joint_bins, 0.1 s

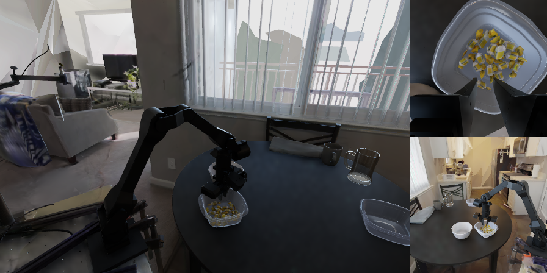R joints -2 121 81 -49 0 73, 387 -12 78, 3 1 -100, -96 -26 -3, 24. Camera -36 -511 617, 52 75 -41, 83 -56 0

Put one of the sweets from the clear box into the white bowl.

128 132 131 130 128 142 71
